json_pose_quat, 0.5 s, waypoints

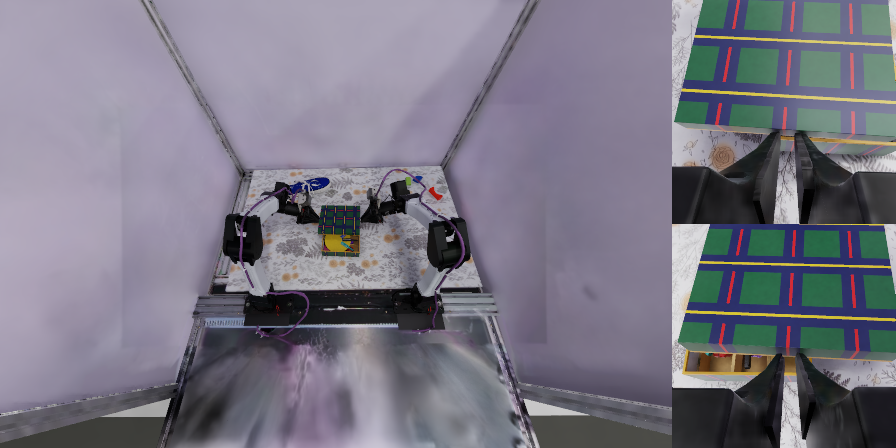R 332 -90 140, -1 94 -35, 100 -2 -8, 10. L 343 109 127, -5 -95 -32, -100 3 6, 10. Camera -169 10 958, 50 2 -86, 0 -100 -2
{"right": {"position": [0.332, -0.090, 0.140], "rotation": [0.423, -0.600, -0.559, -0.385], "gripper": 0.010}, "left": {"position": [0.343, 0.109, 0.127], "rotation": [0.436, 0.579, -0.568, 0.390], "gripper": 0.010}}

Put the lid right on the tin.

{"right": {"position": [0.291, -0.084, 0.135], "rotation": [0.415, -0.602, -0.559, -0.390]}, "left": {"position": [0.296, 0.103, 0.121], "rotation": [0.462, 0.553, -0.562, 0.405]}}
